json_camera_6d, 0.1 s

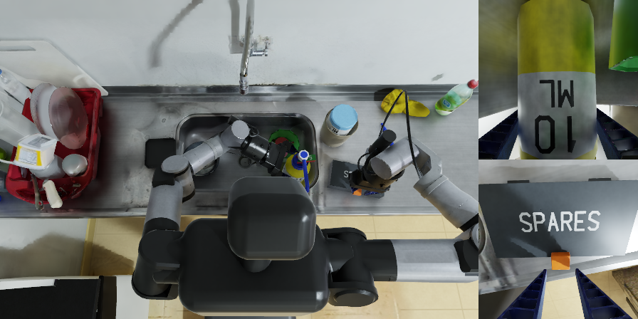R 408 108 1054, 0 35 94, 98 20 -7, 41. L 218 36 1158, 84 43 33, 33 -89 31, 88. Camera 1218, 0 -33 -94
{"right": {"position": [0.408, 0.108, 1.054], "rotation": [0.212, -0.917, 0.338, 0.977, 0.198, -0.074], "gripper": 0.041}, "left": {"position": [0.218, 0.036, 1.158], "rotation": [-0.424, 0.154, 0.892, 0.331, -0.891, 0.311], "gripper": 0.088}}

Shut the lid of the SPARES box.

{"right": {"position": [0.408, 0.097, 1.028], "rotation": [0.213, -0.920, 0.328, 0.977, 0.202, -0.069], "gripper": 0.042}, "left": {"position": [0.218, 0.036, 1.158], "rotation": [-0.423, 0.154, 0.893, 0.332, -0.891, 0.310], "gripper": 0.048}}
